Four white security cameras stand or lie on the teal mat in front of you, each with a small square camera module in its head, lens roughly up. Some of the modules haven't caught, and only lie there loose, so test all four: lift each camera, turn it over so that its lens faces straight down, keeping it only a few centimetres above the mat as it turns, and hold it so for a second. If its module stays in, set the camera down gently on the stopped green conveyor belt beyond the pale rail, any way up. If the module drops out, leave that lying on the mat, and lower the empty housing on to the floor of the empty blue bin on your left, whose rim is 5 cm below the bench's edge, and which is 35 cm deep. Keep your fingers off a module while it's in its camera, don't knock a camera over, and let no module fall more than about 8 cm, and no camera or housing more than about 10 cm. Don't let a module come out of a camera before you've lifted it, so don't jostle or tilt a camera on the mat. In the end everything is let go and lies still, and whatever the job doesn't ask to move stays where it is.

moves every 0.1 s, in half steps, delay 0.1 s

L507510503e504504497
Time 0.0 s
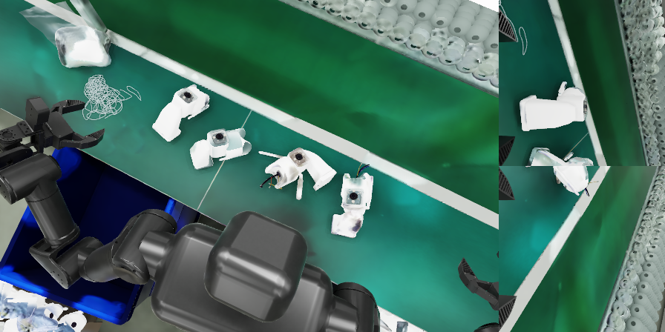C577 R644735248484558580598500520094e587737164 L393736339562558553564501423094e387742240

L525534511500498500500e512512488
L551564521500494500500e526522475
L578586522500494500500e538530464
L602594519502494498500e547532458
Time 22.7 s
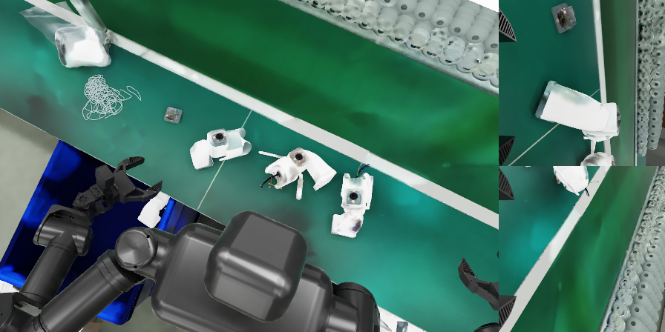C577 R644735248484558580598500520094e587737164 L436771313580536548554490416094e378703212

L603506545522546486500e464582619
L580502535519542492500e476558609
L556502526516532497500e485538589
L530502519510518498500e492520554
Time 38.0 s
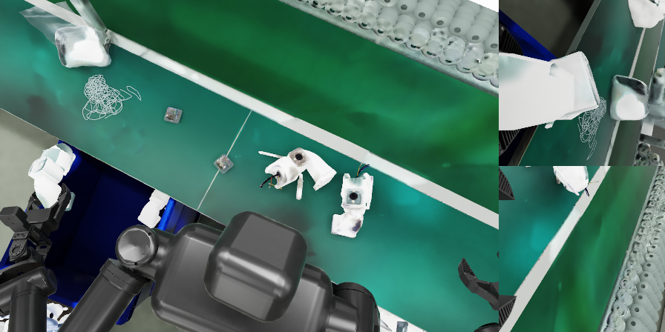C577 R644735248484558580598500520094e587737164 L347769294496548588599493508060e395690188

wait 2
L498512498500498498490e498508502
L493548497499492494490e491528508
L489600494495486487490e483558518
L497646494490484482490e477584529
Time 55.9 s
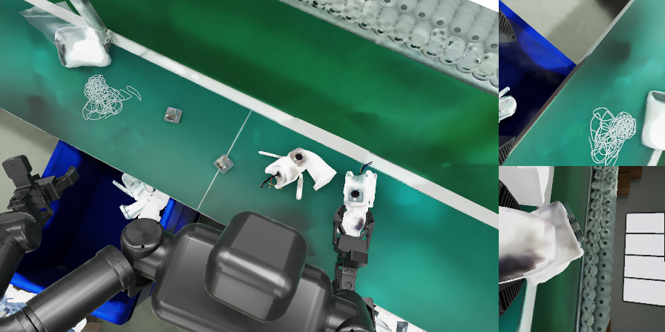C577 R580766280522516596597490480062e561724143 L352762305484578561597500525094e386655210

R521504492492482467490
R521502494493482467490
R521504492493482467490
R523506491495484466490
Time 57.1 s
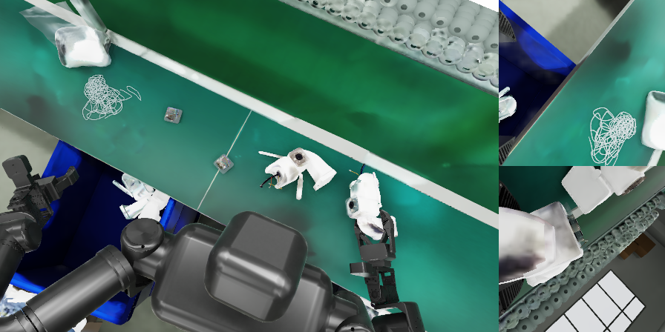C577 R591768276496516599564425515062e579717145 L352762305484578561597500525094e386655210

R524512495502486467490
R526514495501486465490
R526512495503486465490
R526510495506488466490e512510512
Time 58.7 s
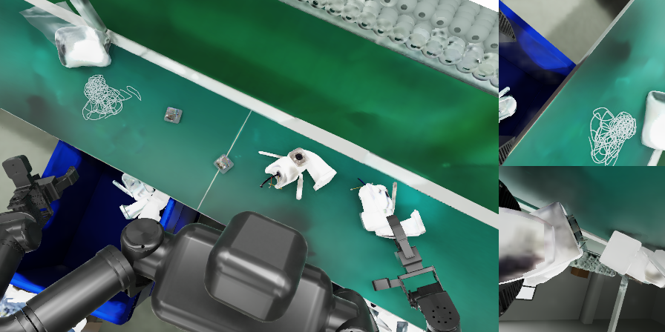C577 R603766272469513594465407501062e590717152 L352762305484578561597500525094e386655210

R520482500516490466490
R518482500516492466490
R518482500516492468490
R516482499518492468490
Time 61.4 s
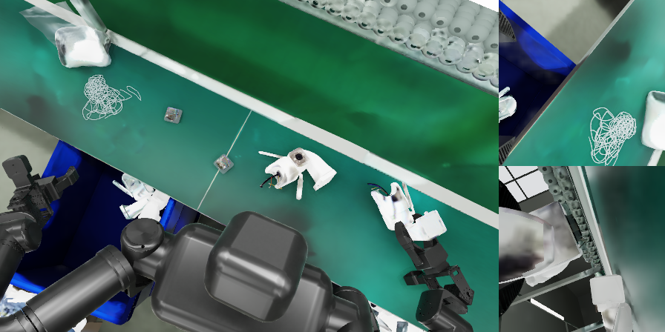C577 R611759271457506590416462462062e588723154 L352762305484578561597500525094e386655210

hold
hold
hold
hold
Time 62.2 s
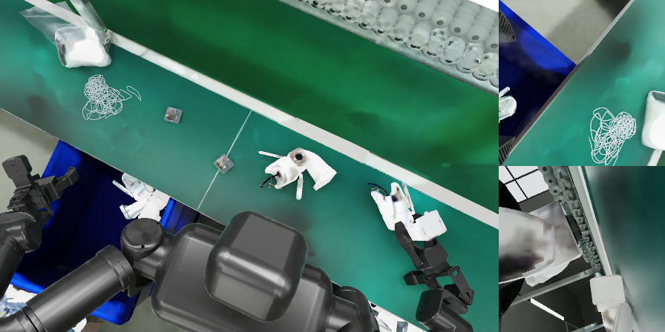C577 R610755273458506590415462463062e590721154 L352762305484578561597500525094e386655210

R474424546
R474428546
R483458526490500520490
R491488506479502541490
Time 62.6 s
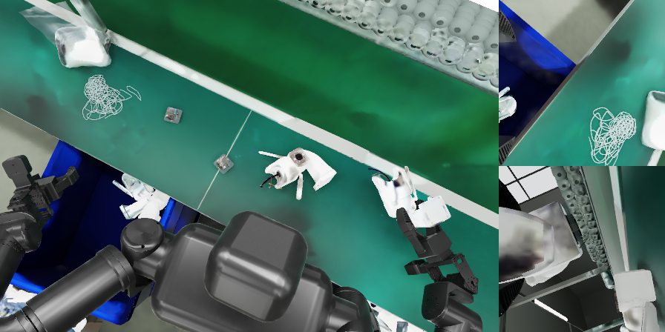C577 R607743281457504590418456463062e593718154 L352762305484578561597500525094e386655210

R498506498466504564490
R502504498457504584490
R502504498454504588490e550450525
R504508497453504591490e551448531
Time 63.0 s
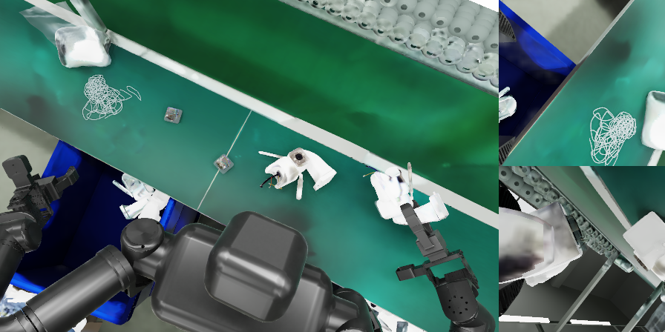C577 R606743281458504590459410485062e600711158 L352762305484578561597500525094e386655210

R501510496453504591490
R501512496453504591490
R499514494453504591490
R498516492453504591490
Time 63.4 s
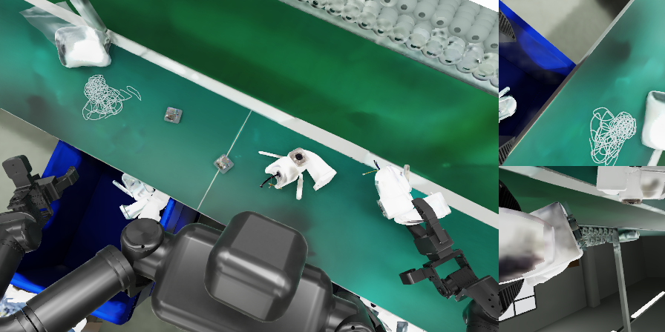C577 R607742281458505591535409521062e609701165 L352762305484578561597500525094e386655210

R494516491454502586490
R492516491472500552490
R490512492473500552490
R493502497480500543490
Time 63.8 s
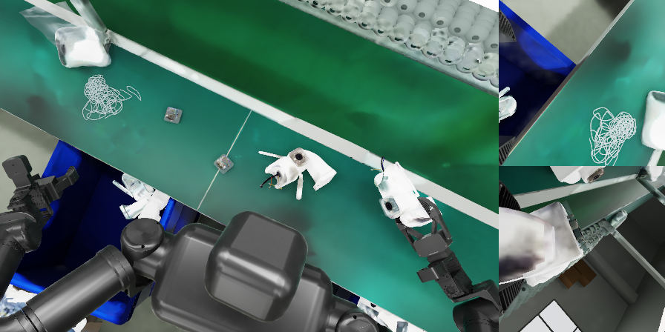C577 R608743281459506591569437536062e613695170 L352762305484578561597500525094e386655210

R487504494483498536490
R491498498480500545490
R489500496487498527490
R487500496497496507490
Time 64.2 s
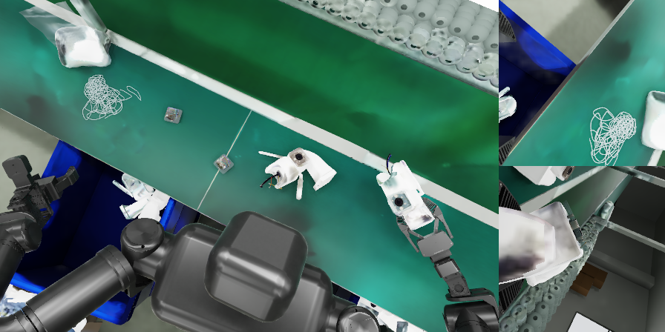C577 R607744280457507590582461542062e614693171 L352762305484578561597500525094e386655210

R494496499
R496496499
R494496499
R494496499
R496498499
R496498499
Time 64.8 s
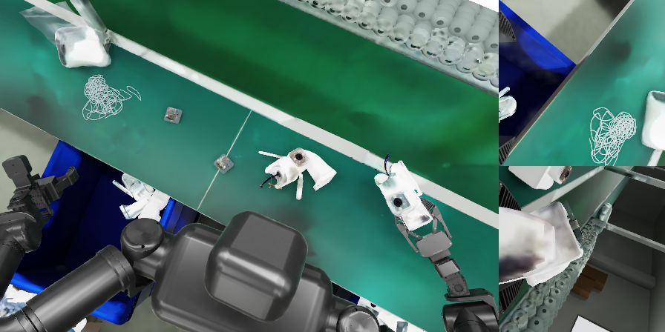C577 R607744280457506590582461542062e614693171 L352762305484578561597500525094e386655210

hold
hold
R508502509500504502490e503500506
R534506536499510504490e513504524
R567512571496520509490e524508548
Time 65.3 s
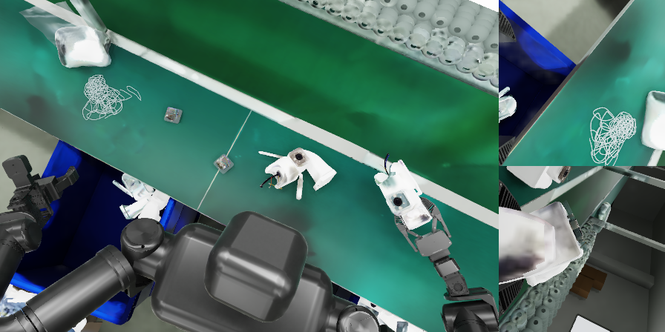C577 R611745286461506592585464538062e616694176 L352762305484578561597500525094e386655210

R591520600494528511490e532512571
R601528623493532516490e534518589
R604538635491536518490e530526602
R599548640492540520490e521532610
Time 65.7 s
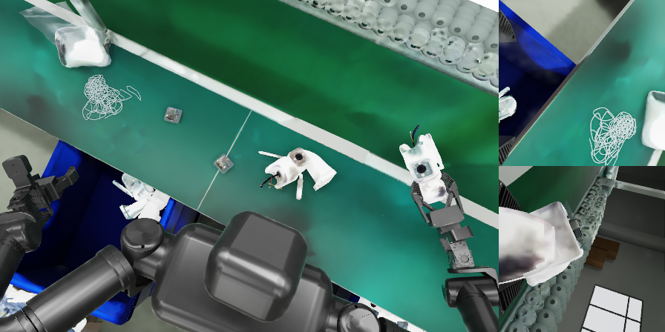C577 R630750308482507598595475519062e621697191 L352762305484578561597500525094e386655210

R585556634492540522490e512536614
R567560625490536522490e503538609
R548562609490532522490e493538597
R529560586492528520490e487536582
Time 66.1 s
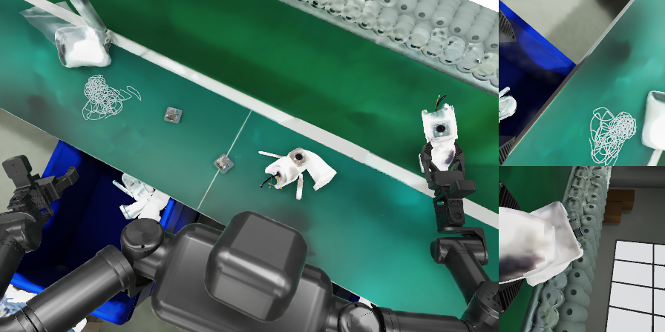C577 R645762334508513599600493493062e623704211 L352762305484578561597500525094e386655210

R518550562493522516490e488528562
R509530535496512509490e491518536
R507508513e496508513
R507500503
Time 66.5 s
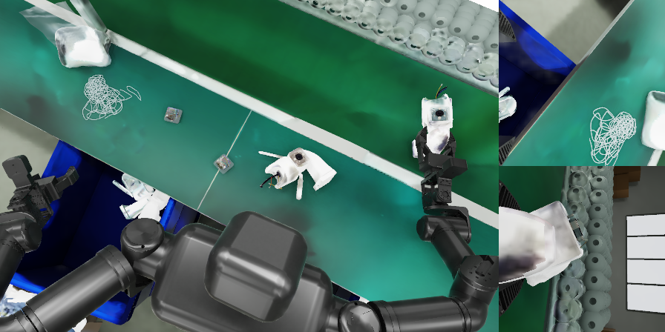C577 R647769343516517597599501483062e621708221 L352762305484578561597500525094e386655210

R506500501
R506500501
R504498501
hold
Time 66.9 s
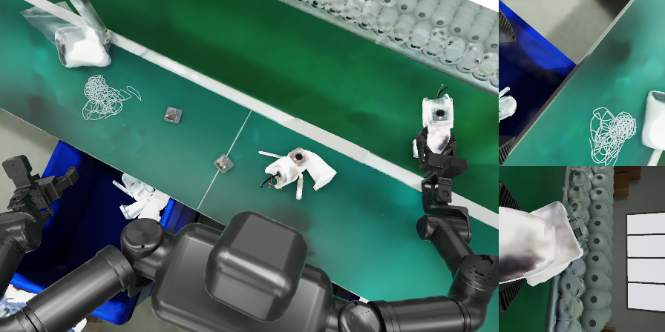C577 R648769343517517597598501483062e621709222 L352762305484578561597500525094e386655210

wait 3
R502506500
R502516500
R500518500
R498514498
R500506498500500500533
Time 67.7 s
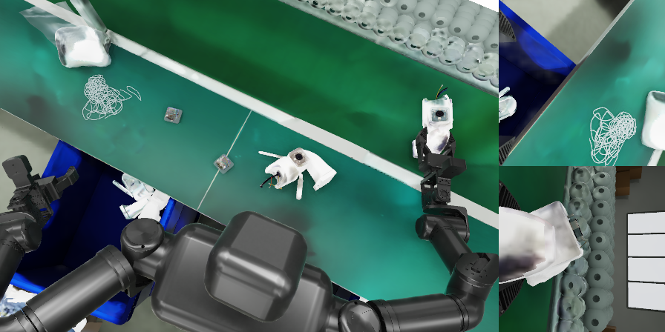C577 R648772343517517597598500482062e620710223 L352762305484578561597500525094e386655210

R498504500500500502533
R498502500500500502530
R498506498500498500516
R497508496500498500505
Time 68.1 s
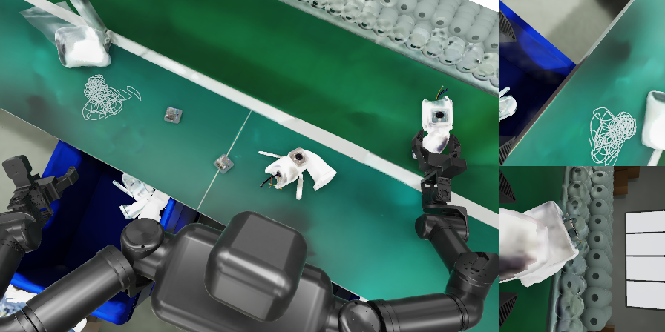C577 R648771343517516597598501482094e620710223 L352762305484578561597500525094e386655210

R497510496
R498506498
R498504498
R494468469
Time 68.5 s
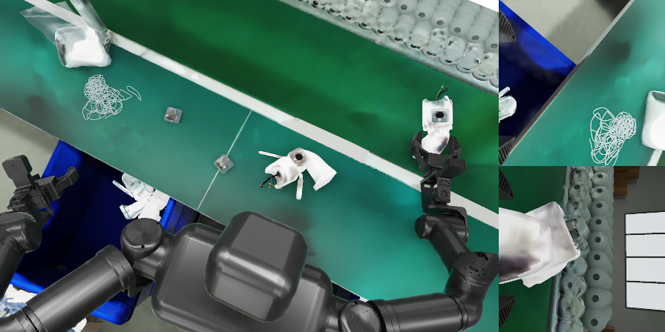C577 R648772343517516597598501483095e621709219 L352762305484578561597500525094e386655210

R488432439
R492410428
R484410430
R485410432
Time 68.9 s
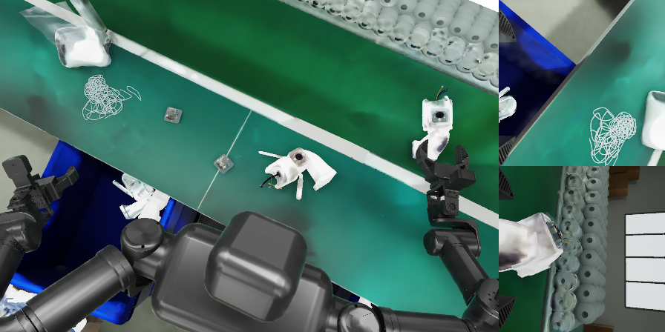C577 R646757329517517597599501483095e623700204 L352762305484578561597500525094e386655210

R485410432
R488442462
R494478491
R494498503
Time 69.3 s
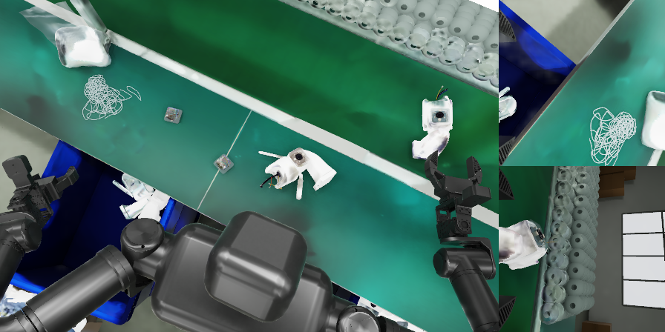C577 R644746320517516597598501482095e622695189 L352762305484578561597500525094e386655210

hold
hold
R482508501498494500500e500500500
R432532505492480502500e501502506
R364562502489462504500e502506512
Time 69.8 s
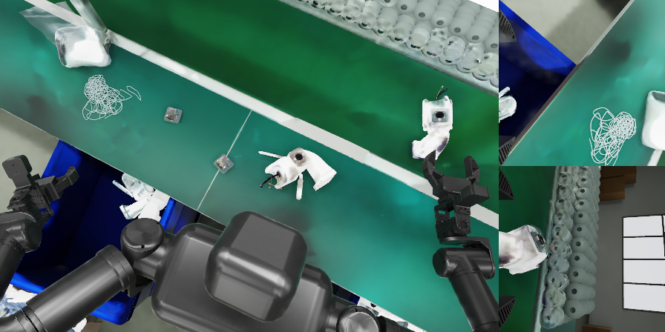C577 R638748321511518598599501489095e622695190 L352762305484578561597500525094e386655210

R308586487486446511500e503512516
R277596462483438516500e501518516
R266590438483436518500e501524514
R274572420486438521500e498530511
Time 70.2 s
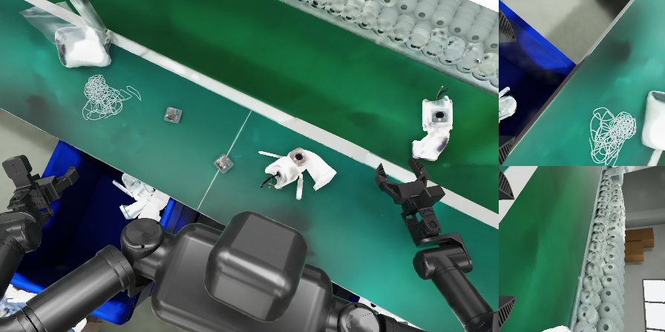C577 R594766314467527590594510532095e622698193 L352762305484578561597500525094e386655210

R303554412486446523500e497530505
R352534423489460518500e496526501
R411516450494476511500e498516498
R465506478499492504500e498508498
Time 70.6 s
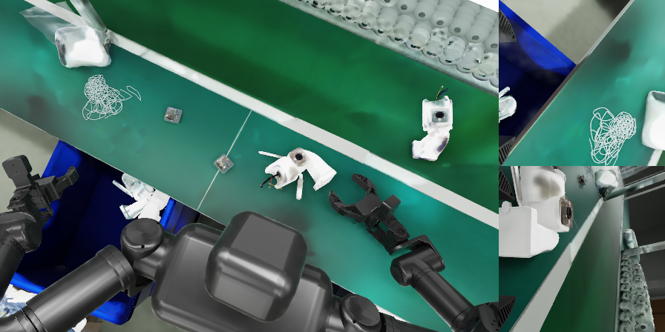C577 R562773299437527573578525558095e622702194 L352762305484578561597500525094e386655210

R493500495
hold
hold
hold
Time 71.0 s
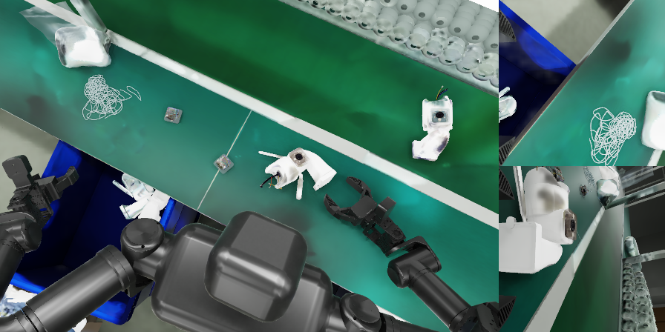C577 R561773299437527573578525558095e622704195 L352762305484578561597500525094e386655210

hold
R492502510
R485504519
R482506522
R484506523
R487506519498500500500
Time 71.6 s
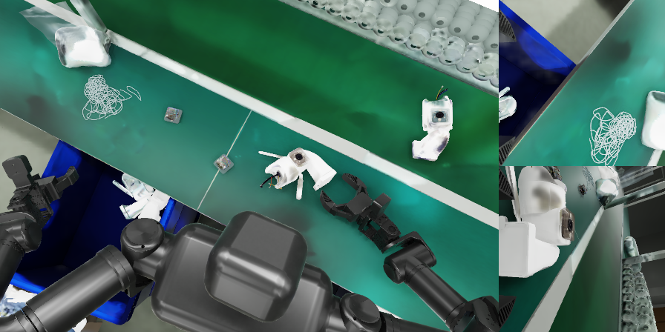C577 R557774303437527573578525558095e622706198 L352762305484578561597500525094e386655210

R489506518
R488508523
R486508523
R487506519
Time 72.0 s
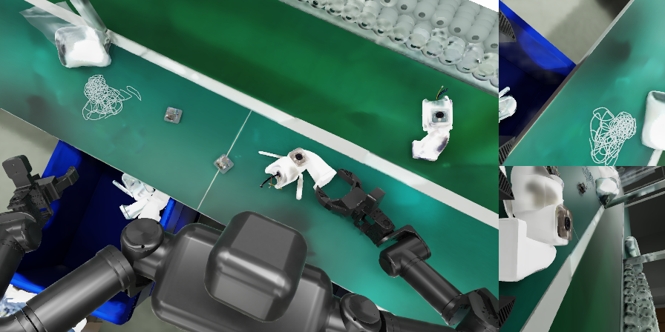C577 R554776307437527573577526558095e621709201 L352762305484578561597500525094e386655210

R489506518
R491506516
R493506516
R494506513
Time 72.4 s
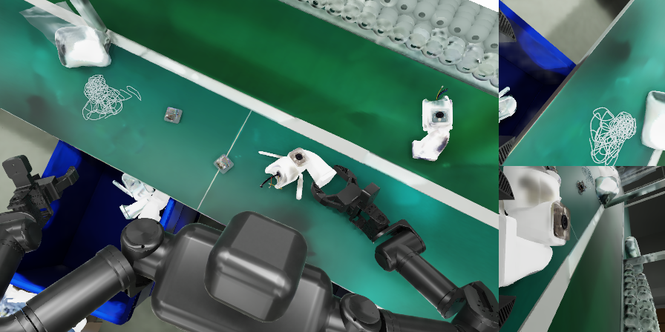C577 R551777310437527573577526558095e621711204 L352762305484578561597500525094e386655210

R494504513
R494504511
R496504511
R499504506500502500460
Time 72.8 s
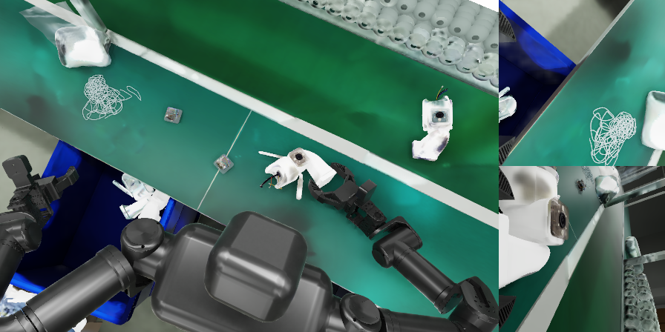C577 R550778311437527573578526558093e621713205 L352762305484578561597500525094e386655210

R503502504500502500460
R502500502500500500460
R502502500500500500460
R500500500500500500460
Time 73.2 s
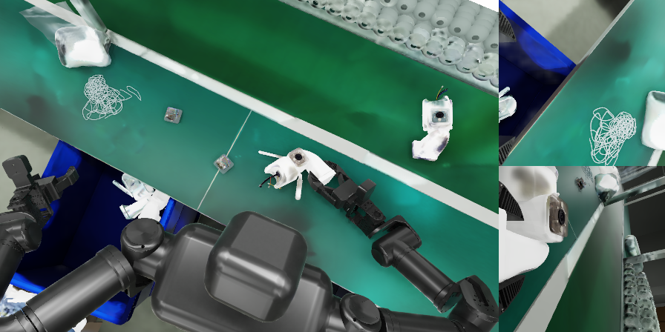C577 R550778312437527573578526557060e620713206 L352762305484578561597500525094e386655210

R500500500500500500460
R500500500500500500460
R500480500
R500460500
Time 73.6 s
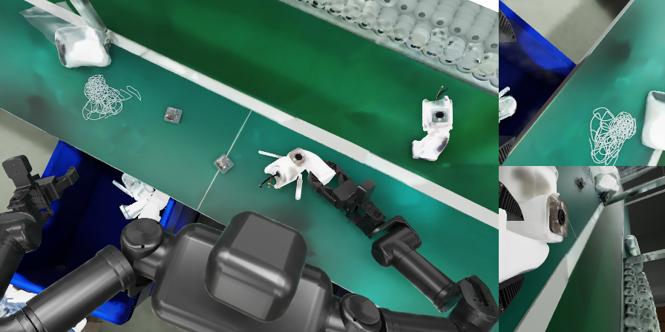C577 R550776311437528573578526557060e621712205 L352762305484578561597500525094e386655210

R500466502
R499482504
R498494502
R498494502
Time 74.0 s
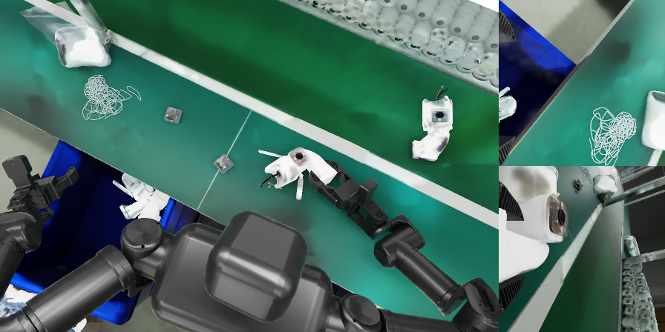C577 R550773311437527573578526557060e621710204 L352762305484578561597500525094e386655210

R500494502
R500494502
R500496502
R500496502
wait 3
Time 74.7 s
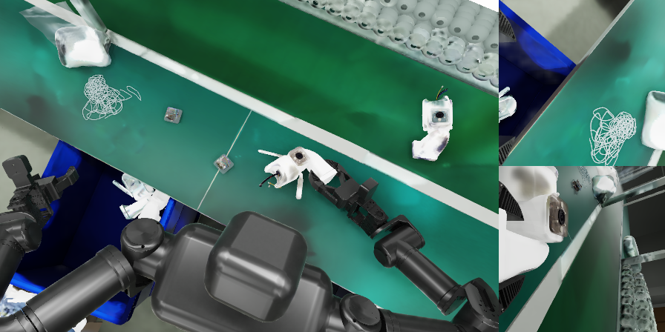C577 R550773312437527573578526557060e621710203 L352762305484578561597500525094e386655210

hold
R502502489495506507490
R502504477488512512490
R498510468485514515490
R495506476492508510490
R497504476492508510490
